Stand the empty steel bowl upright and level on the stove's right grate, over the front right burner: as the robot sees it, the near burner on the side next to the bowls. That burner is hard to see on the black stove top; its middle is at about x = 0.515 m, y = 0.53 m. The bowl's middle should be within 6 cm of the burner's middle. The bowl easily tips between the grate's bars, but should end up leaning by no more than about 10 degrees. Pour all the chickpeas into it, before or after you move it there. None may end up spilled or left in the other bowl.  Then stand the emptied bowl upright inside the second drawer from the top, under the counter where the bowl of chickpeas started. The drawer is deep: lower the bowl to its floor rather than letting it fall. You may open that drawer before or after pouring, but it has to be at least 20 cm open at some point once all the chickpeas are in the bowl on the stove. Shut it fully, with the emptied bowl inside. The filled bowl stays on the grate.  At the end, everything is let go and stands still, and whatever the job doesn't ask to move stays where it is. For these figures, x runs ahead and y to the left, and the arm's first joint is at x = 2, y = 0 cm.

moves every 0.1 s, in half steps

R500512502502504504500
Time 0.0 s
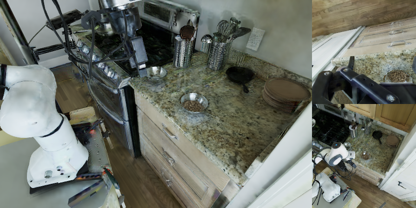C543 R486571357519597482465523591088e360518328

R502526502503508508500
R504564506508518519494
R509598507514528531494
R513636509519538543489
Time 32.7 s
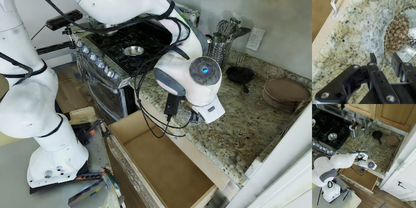C543 R538628376515586549524449582030e433502347

R496496496
R496496498
R498496500
R498496500
R498498500
R496498500
R496498500
R496498500
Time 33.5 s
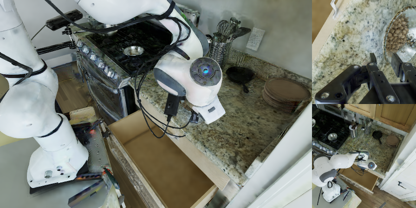C543 R538628376515586550525448582030e433502347

hold
R496500498
R496502498
R496502498
R496502498
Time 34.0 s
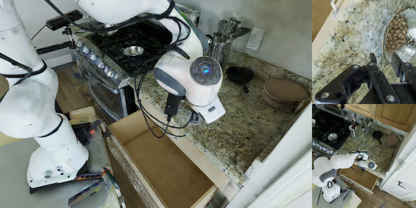C543 R538627376515586549524448582030e433502347

R494506506
R493508515
R494520531
R495530544
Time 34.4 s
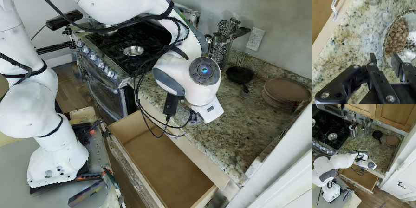C543 R537628378514586550524448582030e433502347

R504546550
R512560549
R519568541
R523572534
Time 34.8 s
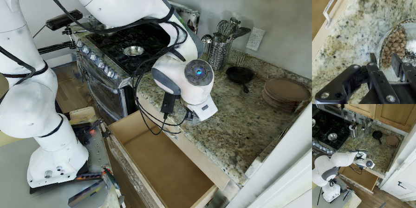C543 R535634384513586550524448582030e436503349

R526558524
R530546520
R531530514498506496500
R529520512500506496500
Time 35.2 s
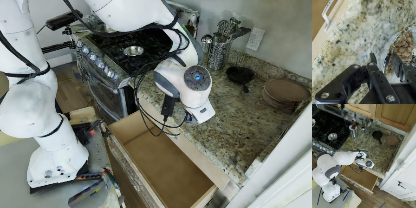C543 R536639386513586550524449582030e441505351

R527516510
R525514508
R523514506498504496491
R523514506498504496491
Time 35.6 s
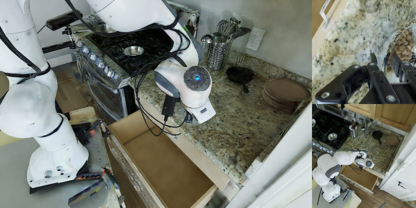C543 R536639386514586550525448582029e441505352

R519512507498502498471
R512510505500500500479
R508506501500500500481
R504500498500500500490
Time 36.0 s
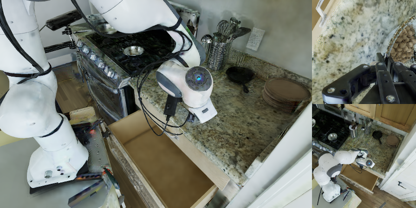C543 R539641388515586549525449582008e443506353

R498500496500500500492
R496502496500500500492
R496502496500500500492
R496502496
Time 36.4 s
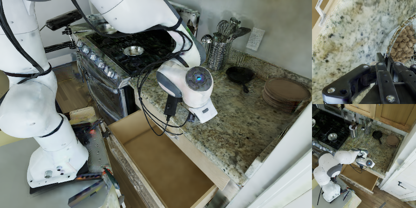C543 R539641388515586549525448582008e444506353

R496502496
R496502496
R496502496
R496502496
R496500496
R496500496
R496500496
R496492496
R496482496
R496454496
R494426498
R489390513
R482360529
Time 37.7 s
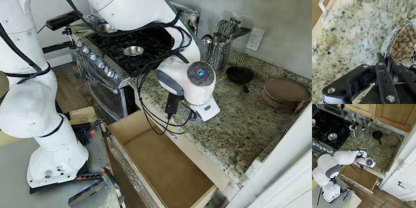C543 R540637386516587548524450583008e441505352

R468344553504498502492
R455342566
R439358587504496504492
R430374602502496504492
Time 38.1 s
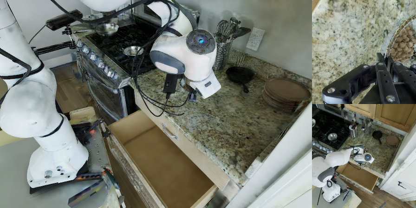C543 R538619393515586549523449583008e428501349

R421402616502494504492
R417422623500494504492
R414446629500494504492
R414462631498494502492
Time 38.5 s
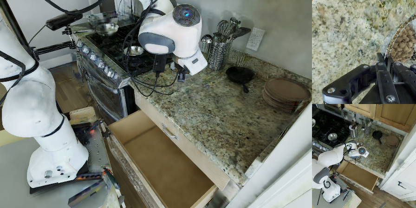C543 R527608412512585551519448583008e419499348

R418472633498494500492
R420476635498494500492
R422476636500494500492
R426476638500496500492
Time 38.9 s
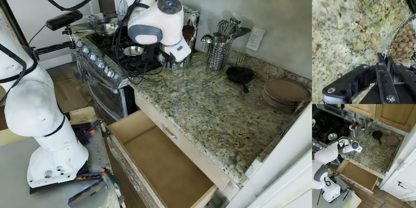C543 R513607434508586551514449585008e416499351

R429478640500496500492
R431480644500496500492
R435482649500494500492
R440482653502494500492
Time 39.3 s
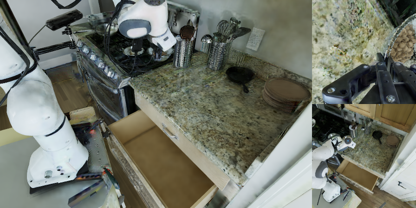C543 R501607453506586551510449585008e416500354

R440482657502494502492
R440484659502496502492
R440484659502496502492
R440484661502496502492
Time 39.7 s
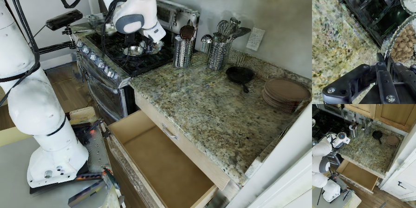C543 R490607473504586551506449586008e420501361

R440486663502496502492
R441486665502496502492
R442486659
R446488653504498504492
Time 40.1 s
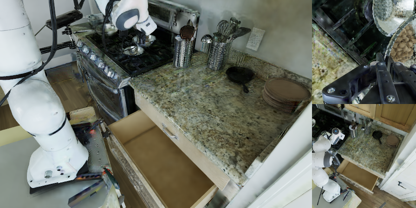C543 R479608494502586550502450586008e426504369

R454486634
R465486617
R479484590502502502492
R489482567
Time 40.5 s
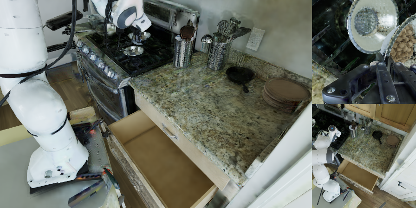C543 R473609507500586551500449586008e430508376

R500480546
R504478530
R506478522
R503478518
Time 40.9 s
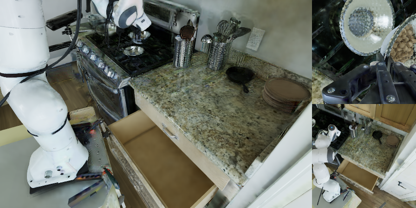C543 R473609510500586551500449586008e431509378

R501478516
R499480516
R499482514
R499490508
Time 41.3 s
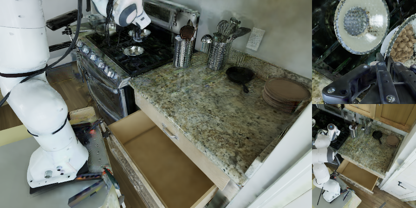C543 R473607512501585552501448585008e431509378

R500496502
hold
hold
hold
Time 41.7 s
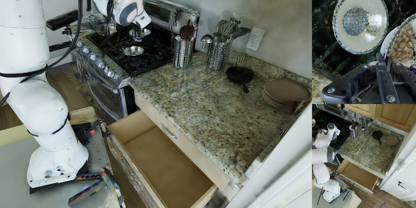C543 R473606512501586551502449586008e431509379

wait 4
R492500495500500502492
R483500491500500506492
R458502481499500512492
R438504471498500520492
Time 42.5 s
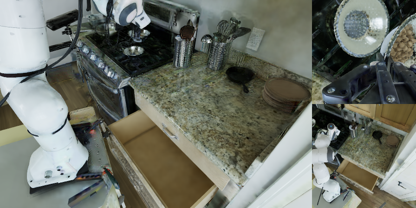C543 R470607512498586551504449586008e431509378

R412504457498500526492
R399502442496498530492
R394500432496498532492
R394500428495498535492
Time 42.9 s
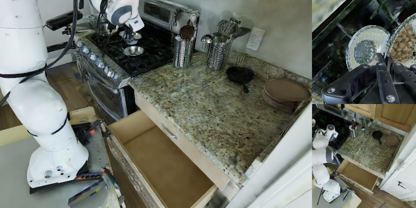C543 R458609509486586549512452587008e429508376

R398502432493498543492
R401504437492498549492
R416506452492502555492
R427504468493504559492
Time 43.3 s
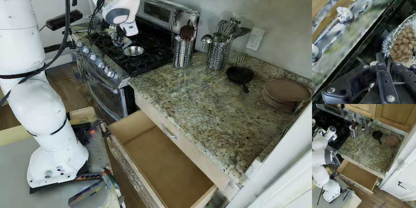C543 R441610501462581544524463590008e427506373

R451502484495510561492
R468500500497514560492
R489494517500520558492
R502490530500524556492
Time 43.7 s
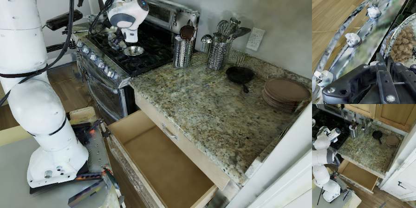C543 R436611499443570544539476589008e431508374

R513488535502526554492
R517484535502526554492
R521482533504526552492
R522482530504526550492
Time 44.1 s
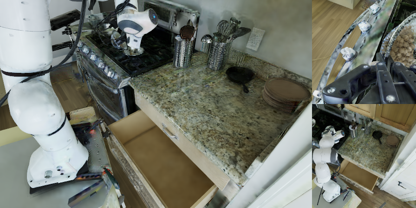C543 R438610502433555551554488584008e438511377

R524482526506524548492
R524480524506524546492
R524480520507522544492
R523480518507522542492
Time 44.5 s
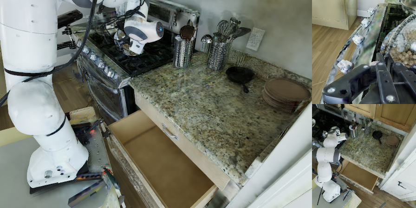C543 R441608504429539558563499578008e443514378

R523480518507522540492
R525480516507522538492
R525480514509522537492
R527482512509522537492
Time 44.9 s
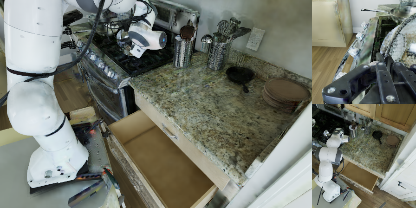C543 R444607506429527565569507572008e447516378

R527486508511522539492
R528490504511522539492
R528492500513522539492
R530496496515522537492
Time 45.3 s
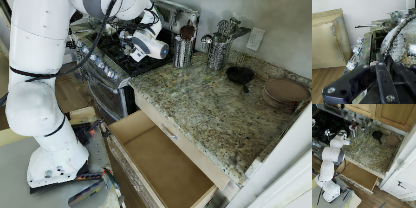C543 R448605507431510572572519566008e452520378

R530496494517524537492
R529496492517524537492
R529496492517524535492
R529496492515524535492
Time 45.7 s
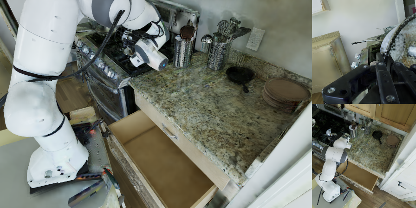C543 R452605506438493578574529561008e458523378

R523496492512520527492
R517496493510518521492
R512496495507514513492
R508494495507512508492
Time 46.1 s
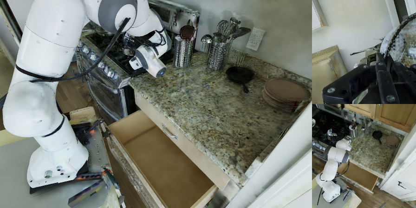C543 R454605506443484581573534559008e461526377

R511486491502506498492
R517478487497504490492
R527464462490496477492
R533452439481490465492
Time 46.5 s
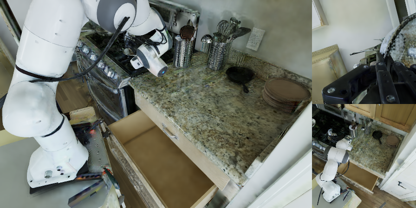C543 R456603504441487580574531560008e460524376

R524460400475486458492
R512472371470486452492
R488498338468486452492
R466516316468488452492
